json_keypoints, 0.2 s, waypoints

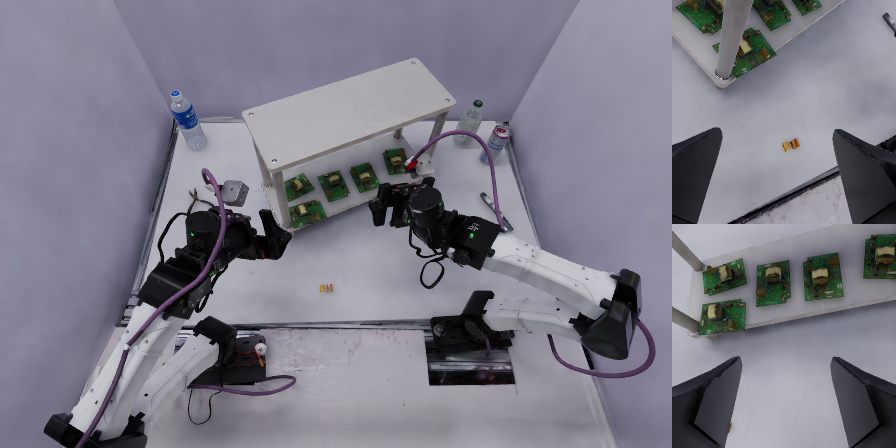R 254 -107 236, 88 29 -37, 23 -95 -20, 72. L 189 162 251, 73 -54 -43, -39 -84 39, 88. Camera -204 70 941, 50 -7 -86, -10 -99 1
{"right": {"points": [148.4, -141.8, 280.1, 244.1, -63.8, 244.6, 264.7, -151.2, 226.4]}, "left": {"points": [101.9, 226.3, 302.0, 168.3, 116.8, 271.6, 210.4, 207.1, 230.0]}}

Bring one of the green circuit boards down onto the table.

{"right": {"points": [200.0, -86.0, 232.7, 299.6, -17.3, 199.0, 319.3, -89.2, 193.4]}}
